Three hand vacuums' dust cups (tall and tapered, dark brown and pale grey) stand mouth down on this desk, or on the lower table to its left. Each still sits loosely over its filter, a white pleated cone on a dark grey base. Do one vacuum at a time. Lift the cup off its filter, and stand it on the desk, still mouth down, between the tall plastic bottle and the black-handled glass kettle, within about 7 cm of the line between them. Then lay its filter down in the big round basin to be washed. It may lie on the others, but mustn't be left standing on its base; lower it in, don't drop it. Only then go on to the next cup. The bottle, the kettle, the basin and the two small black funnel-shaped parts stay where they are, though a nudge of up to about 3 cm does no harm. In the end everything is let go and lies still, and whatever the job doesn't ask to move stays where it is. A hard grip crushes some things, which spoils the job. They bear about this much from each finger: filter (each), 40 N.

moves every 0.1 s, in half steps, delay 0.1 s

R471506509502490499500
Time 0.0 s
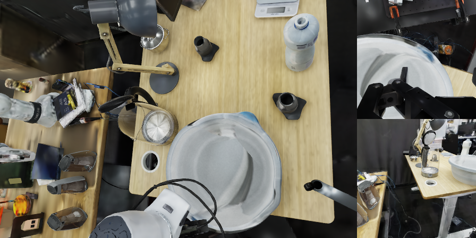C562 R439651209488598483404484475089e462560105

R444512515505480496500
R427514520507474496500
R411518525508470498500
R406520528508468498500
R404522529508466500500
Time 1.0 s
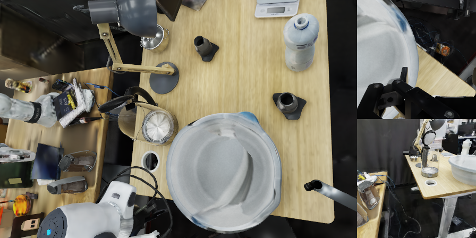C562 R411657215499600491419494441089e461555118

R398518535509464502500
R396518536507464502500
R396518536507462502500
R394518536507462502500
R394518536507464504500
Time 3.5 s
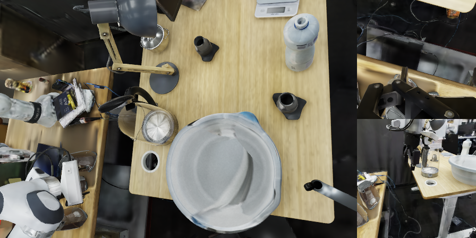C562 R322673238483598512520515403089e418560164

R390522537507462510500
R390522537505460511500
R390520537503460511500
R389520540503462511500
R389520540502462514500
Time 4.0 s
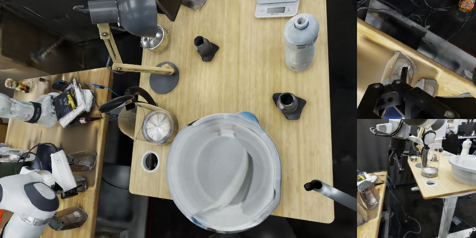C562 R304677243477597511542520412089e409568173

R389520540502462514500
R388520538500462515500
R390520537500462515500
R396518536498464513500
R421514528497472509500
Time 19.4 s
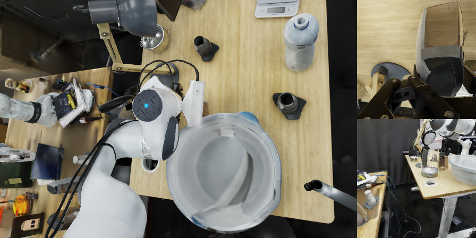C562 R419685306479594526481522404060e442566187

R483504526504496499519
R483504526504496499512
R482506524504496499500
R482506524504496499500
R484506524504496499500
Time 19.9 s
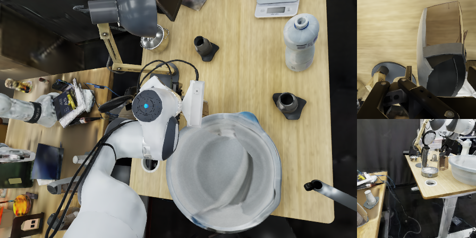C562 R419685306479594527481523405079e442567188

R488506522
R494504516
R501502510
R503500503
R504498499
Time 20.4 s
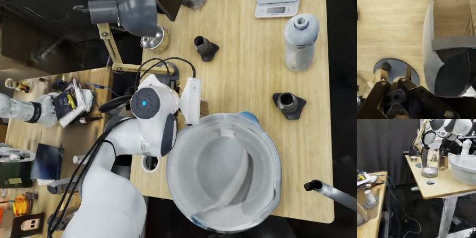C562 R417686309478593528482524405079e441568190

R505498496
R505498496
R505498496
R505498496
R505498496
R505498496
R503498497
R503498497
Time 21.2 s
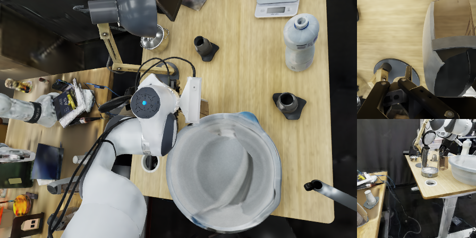C562 R417686309479594528483525405079e442568189

R501498496
R501498496
R501498496
R501498496
R501498496
R508462485
R515426474
R520394448
R522378420
R510384386
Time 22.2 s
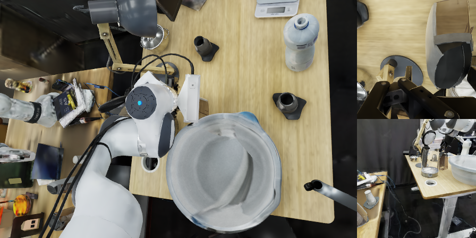C562 R419675308479593530483527405079e442563182

R497396365494500502500
R481424362494500502500
R468444367494500502500
R457458379
R448468388
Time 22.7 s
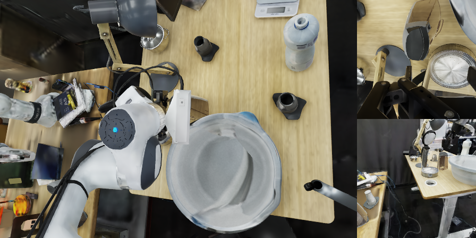C562 R418659289478593530483527405079e443554162

R441472395
R438476400
R432480406
R429484411
R426488416
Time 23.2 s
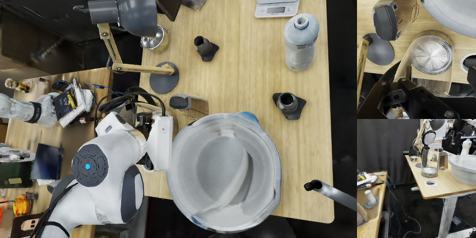C562 R407655273478593529483526405079e442551147

R422494421497500503500
R418498429497498505500
R417500433498496507500
R411504441498494513500
R405508447497494518500
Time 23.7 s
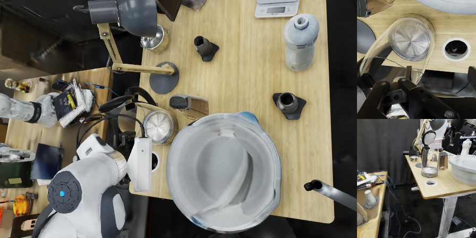C562 R393655260476593526486524404079e442551140

R403510454498492520500
R402516461498490520500
R400518466500488521500
R399522470500488521500
R397530477498488521500
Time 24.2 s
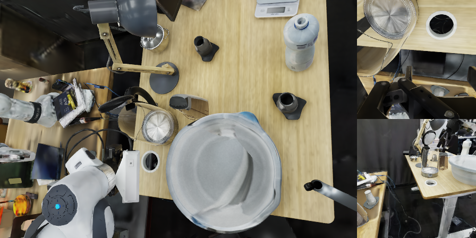C562 R376658252464591523488520403079e441551140

R394534482498488520500
R393538486498488520500
R391538493498488520500
R387538499498486520500
R386538503498486520500
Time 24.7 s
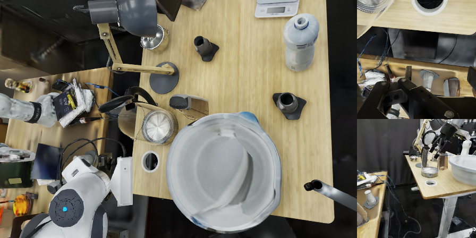C562 R361664246453587518493517402079e438551146

R383542508496488520500
R382544511496488520500
R381546513496488520500
R381548515498488520500
R380550517496490522500
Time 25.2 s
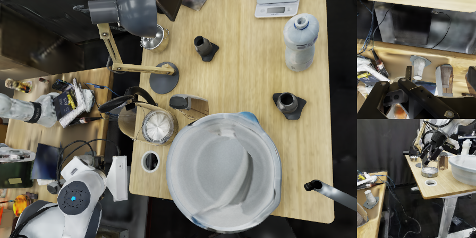C562 R344671244443582511499513401079e431554156

R380550519496490522500
R381552521496490520500
R380554524496490520500
R380554524496490522500
R380556524494490523500
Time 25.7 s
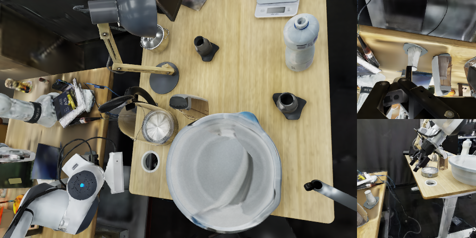C562 R328679245435576506504510401079e423560169

R380558526492490523500
R380556526492490523500
R379556528491490526500
R379556528491490526500
R381556530491490526500
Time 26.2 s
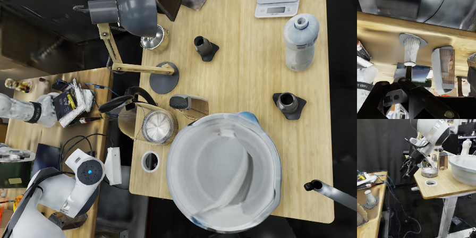C562 R312689247428570499509507401079e415570182

R382558531491490526500
R383560533492490528500
R385560535490492528500
R386560537490492528500
R386562539489492526500
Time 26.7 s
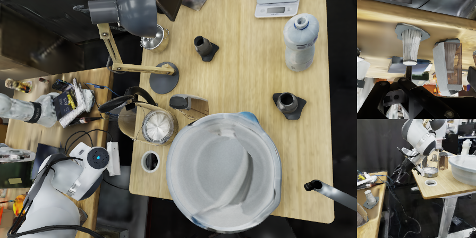C562 R297700251422562491514503401079e408584193

R392558537491492526500
R413546530494494521500
R423542528495494518500
R432534525496494516500
R437530521496494516500
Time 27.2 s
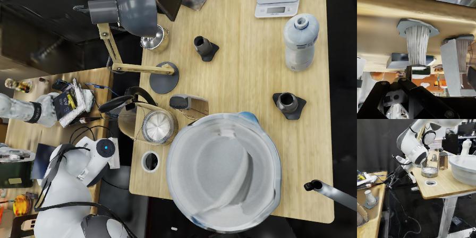C562 R285708256417554487517501401079e403599200

R445528519496494514500
R452526514495494512500
R458524513495496510500
R462520512495496510500
R463518509494498508500
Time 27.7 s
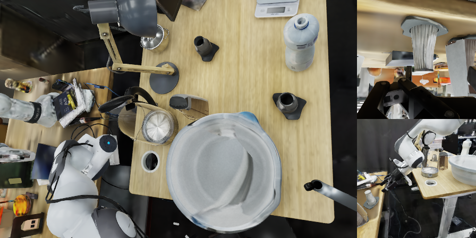C562 R280711258415550485519502402079e400607202

R465518508492498509500
R466518506492498509500
R472516504493496506500
R478512504495498506500
R482510503495498506500
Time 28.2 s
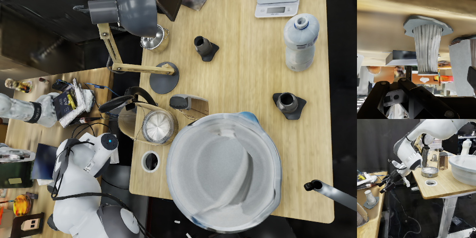C562 R277713259414549484519501402079e399612203

R484506501495498506500
R485506498495498504500
R487506498495498504500
R489508499
R494508500
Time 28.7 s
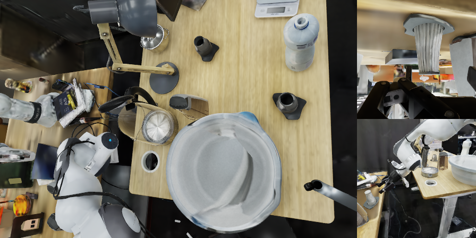C562 R275713259413547482520500402079e398614203

R496506501
hold
hold
R502496501
R502496499
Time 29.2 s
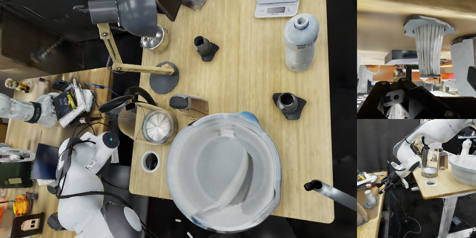C562 R275714259413546482520499402079e397617202

hold
R503498497
R503498497
R503498497
R503498497
R503498497
R476510497
R448522495
R428530497
R413542497
R410550500
R425550506
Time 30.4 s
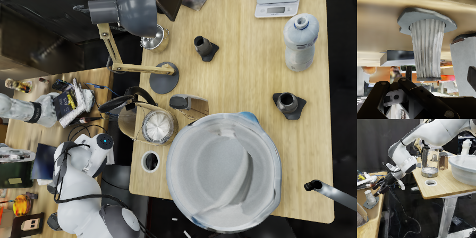C562 R265717255414547479522498403079e392623200

R439544514503506503500
R461532522503506503460
R479520527503506503460
R490512528501506504460
R495508525501506504462
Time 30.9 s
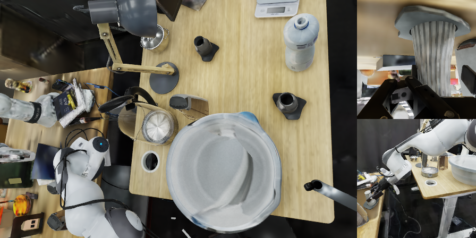C562 R257721255414547480522499402054e388634196

R498508520501504502473
R498510515501504502482
R499510511501504502482
R500510506500502500482
R501510504
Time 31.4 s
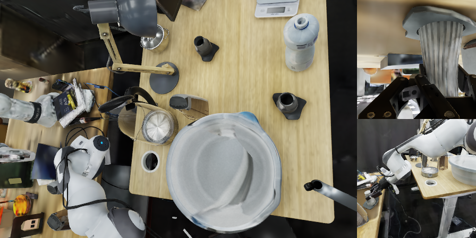C562 R257721257413546481521499402044e388637196

R502510501
R504510499
R503510497
R503494497
R503478497
R503434497
R503390497
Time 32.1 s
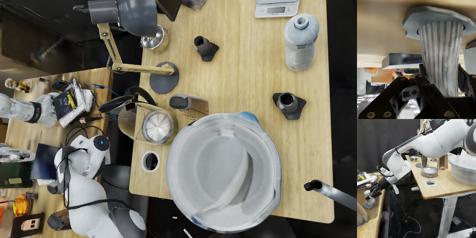C562 R257721258413546482520499402044e388636196

R505392496
R509408495
R515440493
R518466490
R517476493
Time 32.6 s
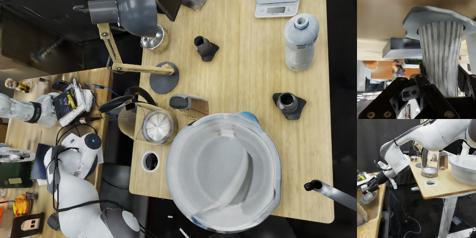C562 R256710258413546482520500402044e388629196

R514478490
R508482485
R506494479
R504508478
R503516482
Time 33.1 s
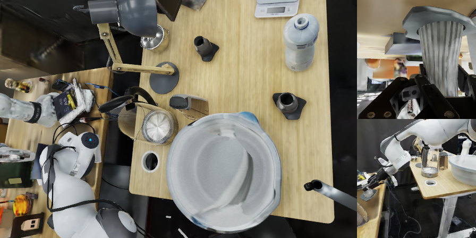C562 R257706258413546482520499402044e389624197

R502516491
R500508500
R497502505
R496498507
R495498506
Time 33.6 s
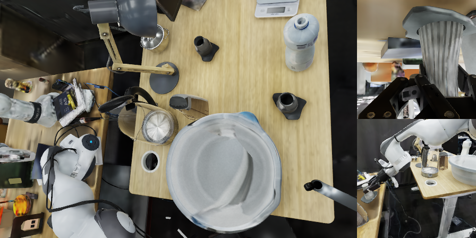C562 R258708257414547481520498402044e389623197

R495498506
R495498504
R495498504
R495498504
R495498504
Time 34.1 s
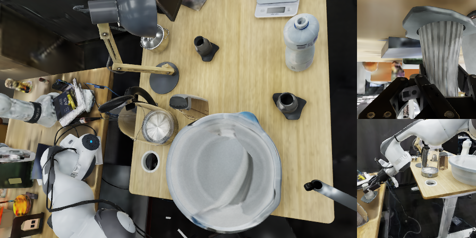C562 R258707257414547481521499402044e389623197

R496500501
R496502501
R496504501
R498504499
R498504499
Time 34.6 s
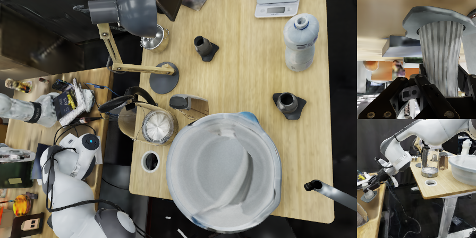C562 R258707257414547482520499402044e389623197

R498502499
hold
hold
hold
hold
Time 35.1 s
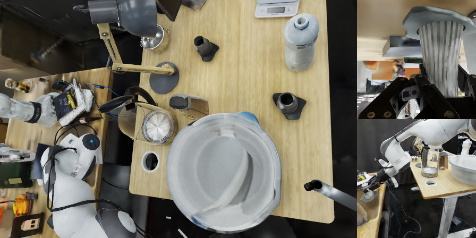C562 R257707257413547482520499402044e390623197

hold
R510496497
R518492497
R544478495
R571466493
R597452488
R612444483500500487490
R622440474503498476490
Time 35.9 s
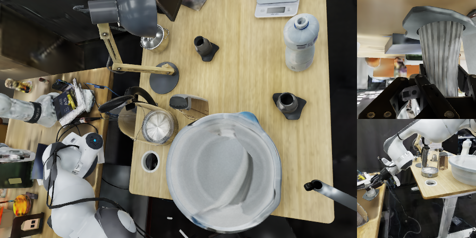C562 R264704260412545483519500402044e393616198

R623440465505498467490
R628446459506498458490
R635452461506498450490
R640456464507500448490
R641456468509502445490
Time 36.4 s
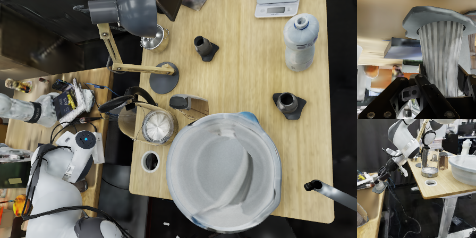C562 R279694257422560483522500402044e399596195

R639456469509504445490
R637456469509504447490
R635456470507506448490
R637456469508506450490
R637456469506506450490
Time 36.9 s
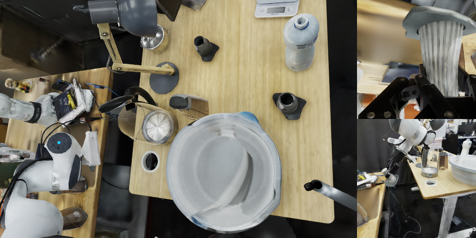C562 R296687256442581488522502402044e403580185

R638456467504504451490
R638456467502504451490
R638456467505504453490
R636458467505506453490
R636460467505506453490
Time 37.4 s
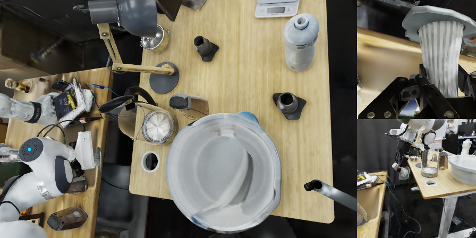C562 R315680254466594493522501403044e407570175

R634460468505506453490
R635460470505506455490
R636462472507506454490
R636462472507508454490
R634464472507514454490
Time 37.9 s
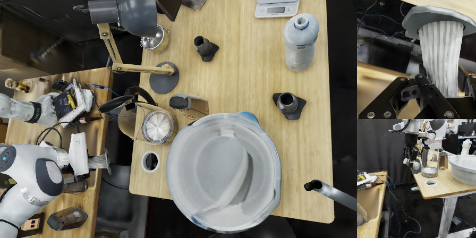C562 R333674252492600498523500403044e411565169

R634464472507518454490
R632466475507524454490
R633466477507526454490
R633468478505528455490
R632470479505528455490
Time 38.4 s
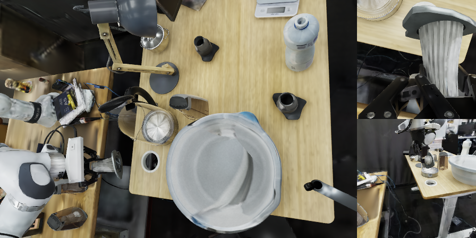C562 R352669250519598500513498401044e415562165

R632470481505528455490
R631470483505528455490
R629470486505526455490
R628470487505524455490
R626470489504518459490
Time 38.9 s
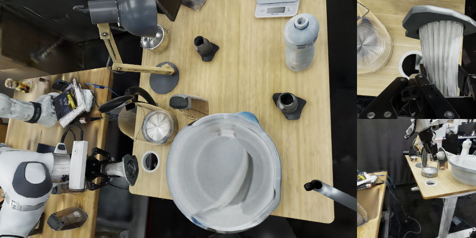C562 R372667247543590496499496400044e415561165

R623474492506512465490
R623478492505508469490
R626482489506506477490
R631482483504506486490
R632482481504504493490
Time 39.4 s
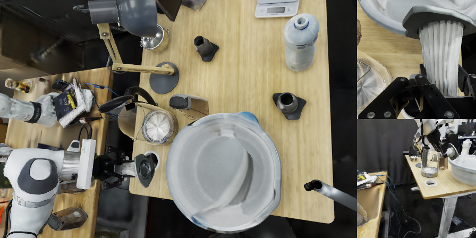C562 R390666248557582495495497400044e418560164

R633484478505504496490
R630490482
R626496483505500503490
R625504485505498503490
R623508486505498503490
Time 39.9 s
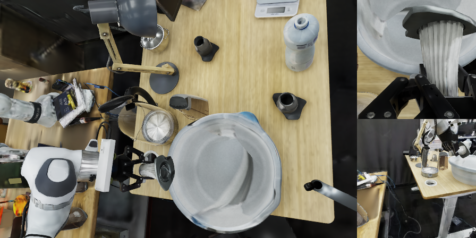C562 R410665247559580493492497400044e427556161

R621510484505498503490
R617514486505498503490
R617518486505498503490
R615520486506498505490
R613526487506496505490
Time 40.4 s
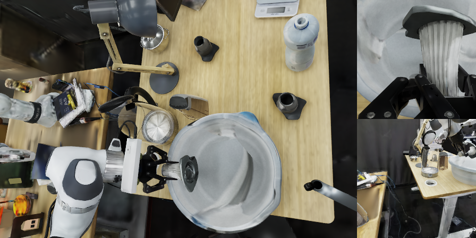C562 R429668247559580493492497400044e435554159

R611528487506496505490
R607530487503496503490
R603536488
R601542488
R599546489505498503490
